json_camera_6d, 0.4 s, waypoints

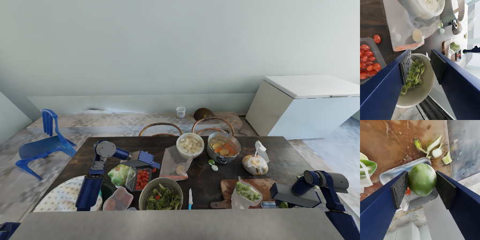R 555 457 632, 17 78 60, 93 7 -36, 44. L -139 263 662, 59 51 63, 80 -29 -52, 33. Base. Camera 858, 0 -76 -65
{"right": {"position": [0.555, 0.457, 0.632], "rotation": [0.320, -0.625, 0.712, 0.932, 0.070, -0.357], "gripper": 0.044}, "left": {"position": [-0.139, 0.263, 0.662], "rotation": [0.083, -0.811, 0.580, 0.804, -0.290, -0.520], "gripper": 0.033}, "base": [0.000, 0.000, 0.000]}

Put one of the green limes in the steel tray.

{"right": {"position": [0.561, 0.486, 0.651], "rotation": [0.320, -0.624, 0.713, 0.932, 0.070, -0.357], "gripper": 0.033}, "left": {"position": [-0.139, 0.263, 0.662], "rotation": [0.083, -0.811, 0.579, 0.803, -0.289, -0.521], "gripper": 0.033}, "base": [0.000, 0.000, 0.000]}
